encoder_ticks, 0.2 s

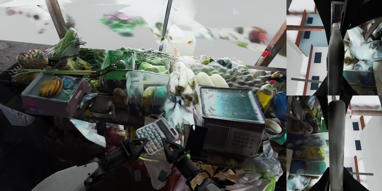R joints 9 -36 38 122 69 -1 -2, 413 28 146, 69 73 4, -2 -3 100, 16. L joints -20 54 -25 -125 -57 -5 -12, 398 104 146, 66 -75 0, 0 1 -100, 16. Torso joints -88. Base. Head 10 47. Camera 145 70 685, 68 11 -73, 17 -98 1
2151,1640,2484,3433,2830,2037,2028,16,1825,2668,1763,626,1398,1994,1916,16,-88,0,0,2048,2161,2581

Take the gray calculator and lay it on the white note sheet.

2151,1640,2484,3433,2830,2037,2028,5,1825,2668,1763,626,1397,1994,1916,1,-88,0,0,2048,2161,2581
